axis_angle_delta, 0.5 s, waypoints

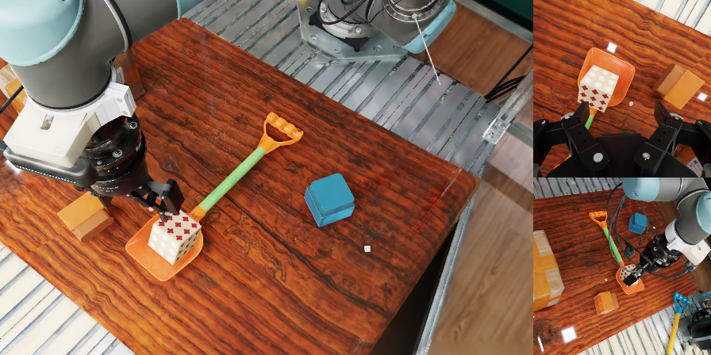R 657 30 126, -1 -1 -100, 42 -91 1, 86. Camera 774 341 745, -40 -28 -87, -62 78 4

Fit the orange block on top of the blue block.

position: 4.6 -8.9 -3.2; rotation: -0.44 0.36 0.83 62.8; gripper: 8.6
